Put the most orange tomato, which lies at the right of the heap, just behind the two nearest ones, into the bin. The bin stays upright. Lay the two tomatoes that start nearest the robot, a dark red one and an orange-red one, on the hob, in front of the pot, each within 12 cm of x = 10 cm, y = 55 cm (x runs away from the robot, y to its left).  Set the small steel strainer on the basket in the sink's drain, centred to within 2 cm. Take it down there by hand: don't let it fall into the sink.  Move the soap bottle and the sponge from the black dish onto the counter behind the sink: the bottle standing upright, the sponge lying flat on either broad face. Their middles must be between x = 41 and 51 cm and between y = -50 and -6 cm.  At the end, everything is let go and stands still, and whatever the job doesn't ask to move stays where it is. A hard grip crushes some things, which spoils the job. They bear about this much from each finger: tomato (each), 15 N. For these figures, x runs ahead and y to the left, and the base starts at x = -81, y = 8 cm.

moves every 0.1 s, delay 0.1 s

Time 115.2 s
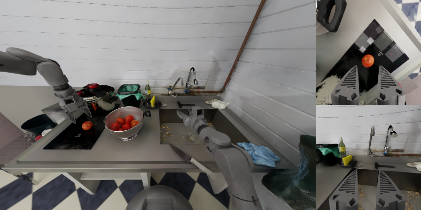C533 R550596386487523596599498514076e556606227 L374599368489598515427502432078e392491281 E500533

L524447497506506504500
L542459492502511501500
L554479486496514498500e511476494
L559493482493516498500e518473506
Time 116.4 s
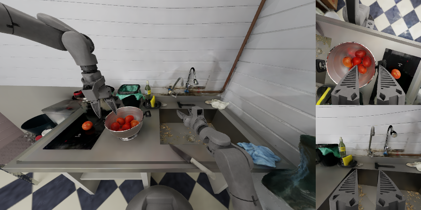C533 R550596386487523596599498514076e556606227 L433581351500600503403501476078e407470280 E500533

L533513488
L510505494
L501501498
hold
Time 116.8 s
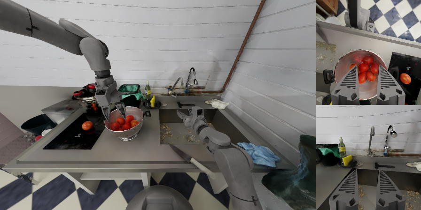C533 R550596386487523596599498514076e556606227 L444585348500600501402501480078e411468283 E500533

hold
L501516499501501497494
L501532499501503493494
L500544497500502493500
L500548495499502495500
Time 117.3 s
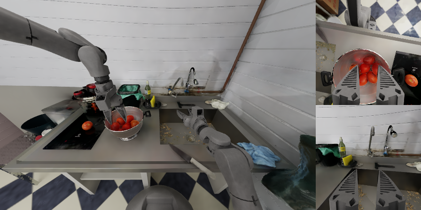C533 R550596386487523596599498514076e556606227 L445590349505600503402505482072e408471283 E500533

L500541496
L500533496e488521508
L500524498e490517505
L498520497
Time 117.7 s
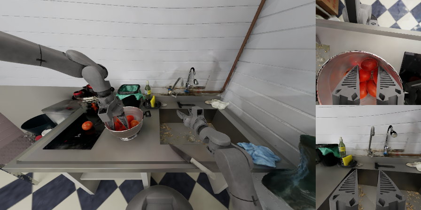C533 R550596386487523596599498514076e556606227 L445607348509600502402509484072e403480287 E500533

L498511499
L500504500
hold
hold
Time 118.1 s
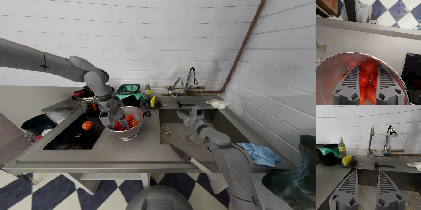C533 R550596386487523596599498514076e556606227 L445611347509600502402509484072e402483288 E500533

hold
L499502500
L499503500
L500500500
L500500500
hold
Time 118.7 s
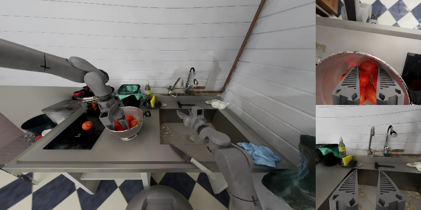C533 R550596386487523596599498514076e556606227 L445611348509600502402509484072e402483288 E500533

hold
L500500500500500500494
L500500500500500500494
L500501500500500500494
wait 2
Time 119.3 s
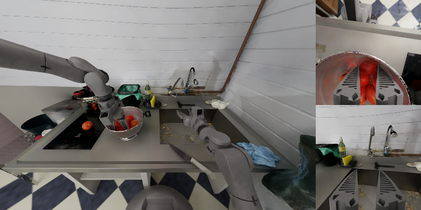C533 R550596386487523596599498514076e556606227 L445611348509600502402509484065e402483288 E500533

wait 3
L500493500
L500485500
L500477499500500502500
L499473499501500503500
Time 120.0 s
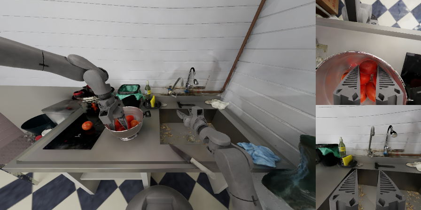C533 R550596386487523596599498514076e556606227 L445608348509600502402509483065e402481287 E500533

L499467500501501505500
L499461500501500505500
L500455501502500506500
L500452501502501507500
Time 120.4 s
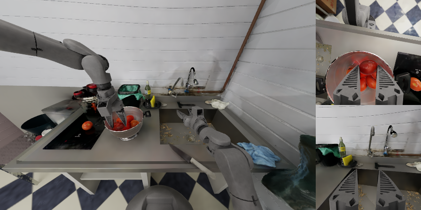C533 R550596386487523596599498514076e556606227 L444595347502600503402503483065e406475284 E500533

L500469501501501505500
L499488501e510489496
L500498499e505494498
L501498499
